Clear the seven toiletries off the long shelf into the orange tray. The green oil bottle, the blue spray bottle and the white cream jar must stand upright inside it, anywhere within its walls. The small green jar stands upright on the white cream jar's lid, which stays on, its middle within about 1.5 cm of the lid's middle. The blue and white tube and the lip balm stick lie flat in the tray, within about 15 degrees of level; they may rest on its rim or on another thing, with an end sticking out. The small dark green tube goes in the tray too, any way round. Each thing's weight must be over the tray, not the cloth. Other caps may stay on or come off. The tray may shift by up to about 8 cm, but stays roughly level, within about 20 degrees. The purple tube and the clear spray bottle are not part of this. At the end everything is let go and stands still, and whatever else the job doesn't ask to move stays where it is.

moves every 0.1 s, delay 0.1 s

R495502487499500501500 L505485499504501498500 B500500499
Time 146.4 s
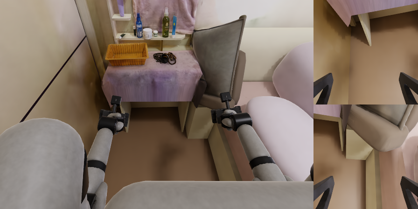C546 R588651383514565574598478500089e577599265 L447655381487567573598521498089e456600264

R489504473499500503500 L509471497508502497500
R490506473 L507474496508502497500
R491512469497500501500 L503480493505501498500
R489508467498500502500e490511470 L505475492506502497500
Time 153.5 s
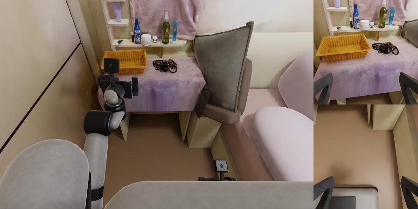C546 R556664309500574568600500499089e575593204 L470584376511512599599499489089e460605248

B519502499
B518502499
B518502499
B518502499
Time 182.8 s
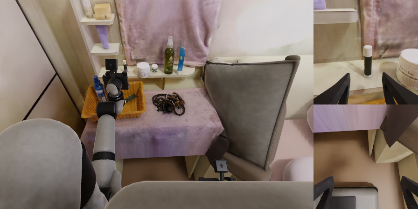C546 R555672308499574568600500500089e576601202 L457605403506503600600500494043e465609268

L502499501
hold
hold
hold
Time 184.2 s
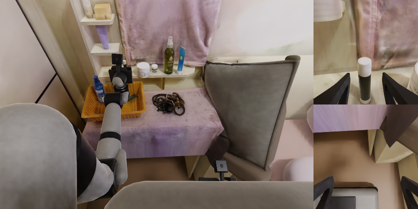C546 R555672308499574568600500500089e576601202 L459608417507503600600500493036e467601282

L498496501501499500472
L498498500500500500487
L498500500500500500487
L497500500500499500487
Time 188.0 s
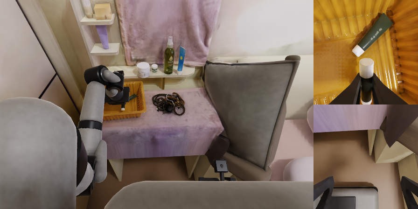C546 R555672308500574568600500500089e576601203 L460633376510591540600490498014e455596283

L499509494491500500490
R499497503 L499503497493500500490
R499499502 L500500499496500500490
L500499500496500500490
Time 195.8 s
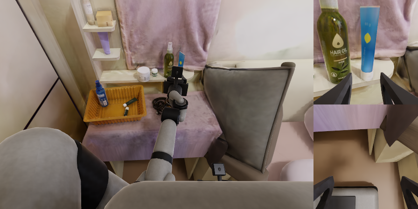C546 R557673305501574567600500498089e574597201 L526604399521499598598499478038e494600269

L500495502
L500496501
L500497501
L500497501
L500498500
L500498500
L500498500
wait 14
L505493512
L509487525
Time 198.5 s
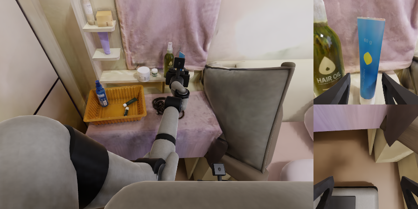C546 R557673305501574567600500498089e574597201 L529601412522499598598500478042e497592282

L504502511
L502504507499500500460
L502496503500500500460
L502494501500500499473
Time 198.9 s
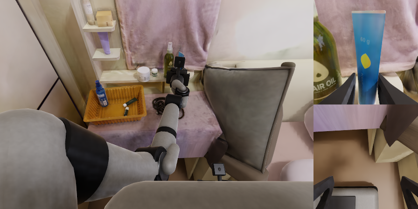C546 R557673305501574567600500498089e574597201 L530603415522500598598500478027e497588286

L501495501500500499475
L501495501500500499476
L501495500500499499476
L501490500
L501486500
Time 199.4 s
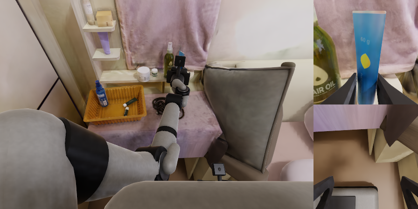C546 R557673305501574567600500498089e574597201 L531601415522499598598500478025e498588286

L497483491
L495482482
L496493486
L494511494
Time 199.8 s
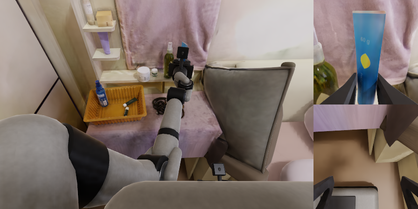C546 R557673305501574567600500498089e574597201 L531590412522496597598500478025e498591282

L496512498
L498507499
L498506499
L498505499
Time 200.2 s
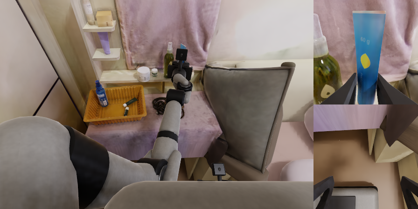C546 R557673305501574567600500498089e574597201 L531592411522497598598499478025e498592280

L498505499
L499503500
hold
hold
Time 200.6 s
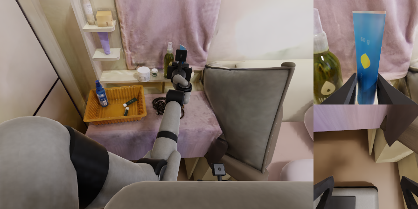C546 R557673305501574567600500498089e574597201 L530593411522498598598499478025e498593280

L499498500
L499498500
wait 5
L492494488493500501490
L483490477485500502490
L478485474485499501490
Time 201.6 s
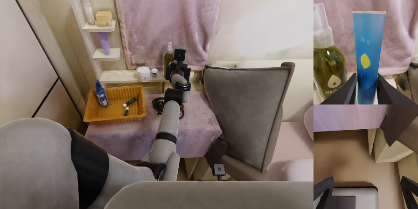C546 R557673305501574567600500498089e574597201 L527593408521507598598499479025e497594278

L476488476486499501490
L480489480489500500490
L478492481489500500490
L474495481487500501490
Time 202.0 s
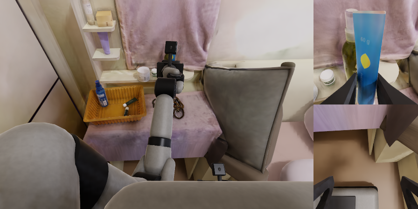C546 R557673305501574567600500498089e574597201 L517589399519527594598496481025e494598274

L476494483489500501490
L474497486489500501490
L472501486488500501490
L472501488490499501490
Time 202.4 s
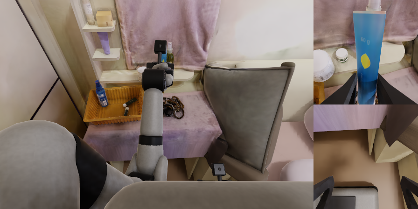C546 R557673305501574567600500498089e574597201 L507591392519545587598494482025e491598274

L476505489490499501490
L475511490488500501490
L475511492489500501490
L477512493490500501490
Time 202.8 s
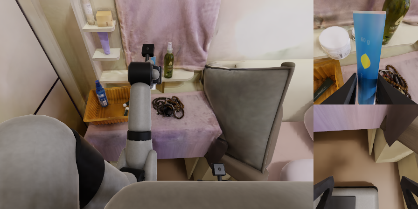C546 R557673305501574567600500498089e574597201 L495597387517560578599492485025e485598277

L479517494488500501490
L480518495489499501490
L482521495488500501490
L482525495487500501490
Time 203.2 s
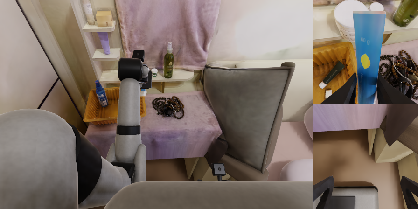C546 R557673305501574567600500498089e574597201 L487605384515572567599491487025e478596280

L481522497488499502490
L483523496488499502490
L481526497487499503490
L482524498488499503490
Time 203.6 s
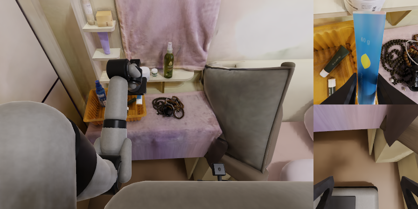C546 R557673305501574567600500498089e574597201 L481617382515583553599489489025e470593284

L486524498489500502490
L487521499490500501490
L489520499491499501490
L492514500493499501490
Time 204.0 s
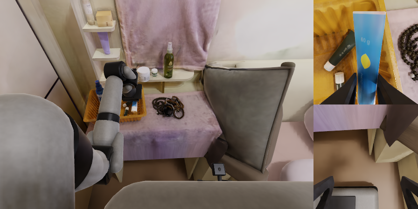C546 R557673305501574567600500498089e574597201 L475628381512592538599490491025e465589288

L496510501494500501490
L496508502494500501490
L496506503495499501490
L497504503497499501490
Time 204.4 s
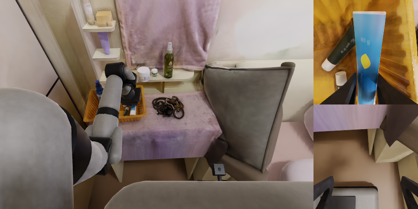C546 R557673305501574567600500498089e574597201 L473634380512595528599490493025e464585292

L498503503497500501490
L499503503497500501490
L498504503497500501490
L500505502497500501490
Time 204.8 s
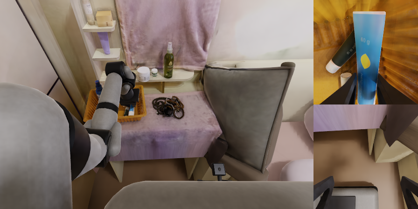C546 R557673305501574567600500498089e574597201 L471637380510597523599491494025e464581295

L501503502
L501502501
hold
hold
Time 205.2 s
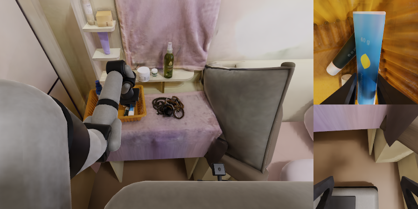C546 R557673305501574567600500498089e574597201 L471637380510597521599491495025e464579296

hold
hold
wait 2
L501501500501500500514
L501501500501500500512
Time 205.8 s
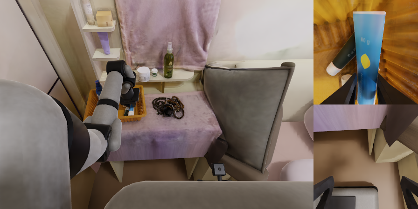C546 R557673305501574567600500498089e574597201 L471637380510597521599491495026e464579296

L501501499500500500510
L501497501
L501496502
L501496502
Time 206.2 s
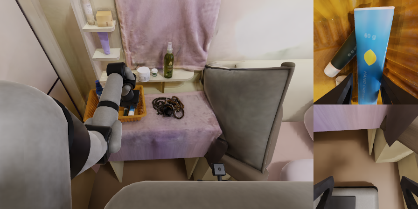C546 R557673305501574567600500498089e574597201 L471639380510597521599491495035e464580296

L501497501
L502487500508501499500
L502476499515503499500
L506469497517503498500
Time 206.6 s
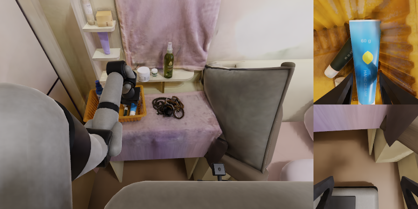C546 R557673305501574567600500498089e574597201 L474633382512595530599490492035e464583293

L505470494515502499500
L515467500515503499500
L520465505516503499500
L526467509518503498519
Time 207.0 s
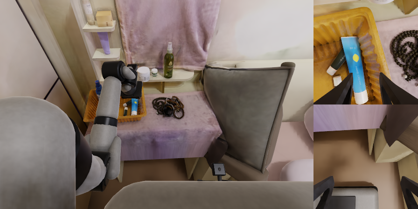C546 R557673305501574567600500498089e574597201 L478619382515585551599491486035e464592284

L529471510518502498519
L532476511517503498531
L532474514517502498522
L530474516517502499515e518506494
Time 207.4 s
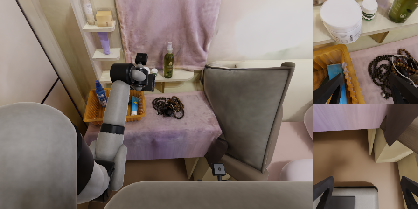C546 R557673305501574567600500498089e574597201 L491607387520568571597493479067e467595280

L532475516518502499505e520505494
L535476517518503497500
L532477518517503498500
L519486517512501499500
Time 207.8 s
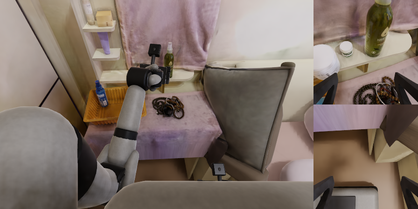C546 R557673305501574567600500498089e574597201 L505595394525546585596497473076e472597279

L510493513507501499500
L504494511505500500500e510499501
L504495509505500500500e511499500
L505496507504500498500
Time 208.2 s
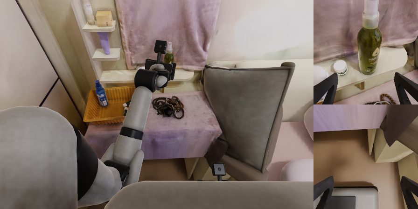C546 R557673305501574567600500498089e574597201 L510591400526535590596500472076e475596280

L503502505502500499500
L503501505502500500500
L503498506503501500500
L503498505
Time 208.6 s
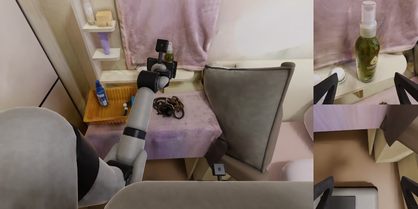C546 R557673305501574567600500498089e574597201 L511591402527531591596500472076e476596280

L501498503
L500498502e505499499
Le505500499
hold
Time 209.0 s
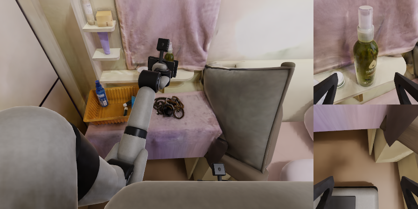C546 R557673305501574567600500498089e574597201 L512590403528529591596501471076e477596280

L498503499
L498502500
L498501500
hold
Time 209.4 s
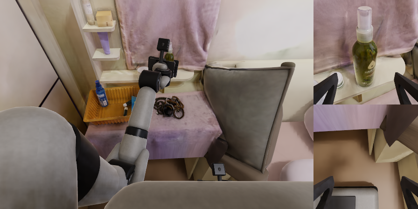C546 R557673305501574567600500498089e574597201 L512590403528530591596500471076e478596280

hold
hold
L504501513
L508503526
L510501532
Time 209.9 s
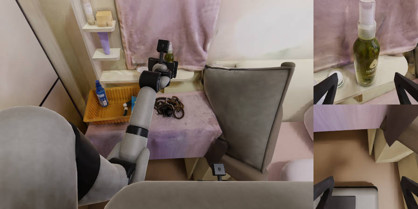C546 R557673305501574567600500498089e574597201 L512593406527532591596500471076e479594282

L512494532
L509494520
L507497512
L505500512
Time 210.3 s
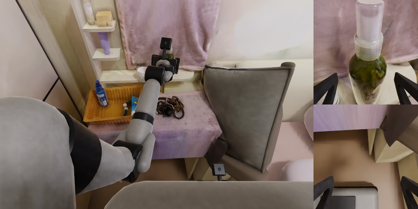C546 R557673305501574567600500498089e574597201 L516595416527531591596500471076e482588290

L503502508501500500460
L502495503501500500460
L502493501501500500460
L501494501501500500460
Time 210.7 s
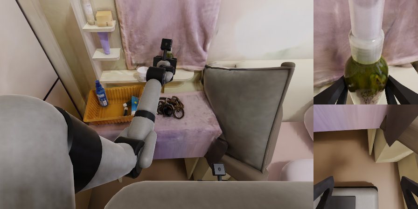C546 R557673305501574567600500498089e574597201 L516597418527531591596500471046e483587291

L502494501501500500460
L501494501501500500460
L501489501
L501483501
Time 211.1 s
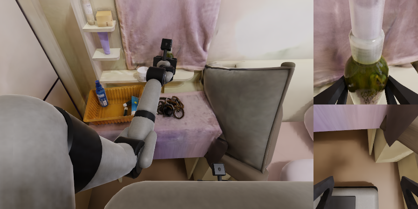C546 R557673305501574567600500498089e574597201 L516597418527531591596500471046e483587291

L499475493
L497469485
L498479488
L498496495
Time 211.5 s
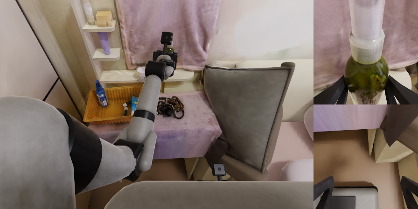C546 R557673305501574567600500498089e574597201 L516588415528529592596500471046e483588290

L498504499
L499502499
L499498500
L499497500
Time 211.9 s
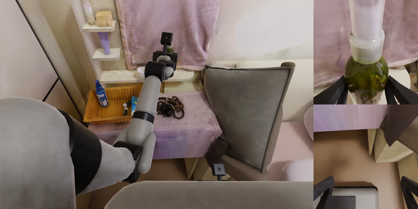C546 R557673305501574567600500498089e574597201 L516589414528530591596500471046e483589289

L500496500
L500496500
L500496500
L500497500
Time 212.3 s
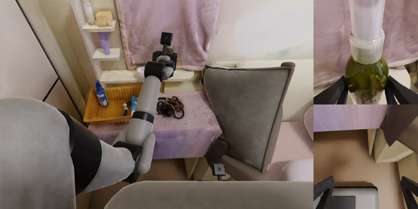C546 R557673305501574567600500498089e574597201 L516589414528530591596500471046e482589289

L500498500
hold
hold
L500498500
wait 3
L492500488500498500490
L483502476500497500490
L485506478
L482514480498496501490
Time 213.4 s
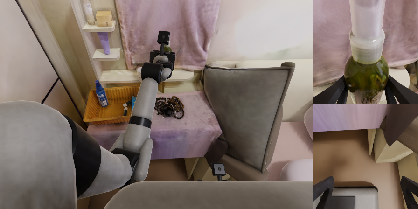C546 R557673305501574567600500498089e574597201 L512586409525528593596500474046e480592285

L478514477498495500490
L475508476500495500490
L472511479499495500490
L469514481498495500490e498512477
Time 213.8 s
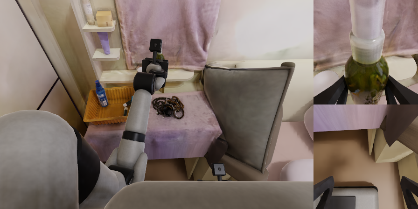C546 R557673305501574567600500498089e574597201 L503590400520529594598500480046e477598277

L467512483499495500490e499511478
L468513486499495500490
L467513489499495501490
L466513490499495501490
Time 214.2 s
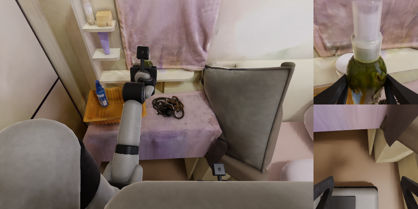C546 R557673305501574567600500498089e574597201 L490593395512529595599499487039e476602269

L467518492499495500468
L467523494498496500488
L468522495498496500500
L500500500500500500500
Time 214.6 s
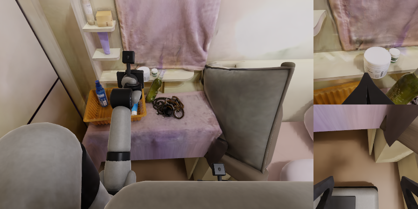C546 R557673305501574567600500498089e574597201 L475596393505528596600500495000e474604266

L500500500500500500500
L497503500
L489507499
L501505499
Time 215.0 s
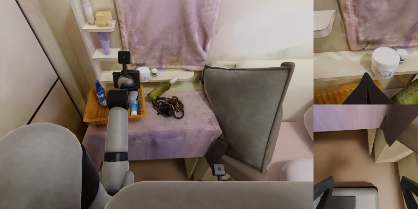C546 R557673305501574567600500498089e574597201 L473596393503527596600500497000e473604265

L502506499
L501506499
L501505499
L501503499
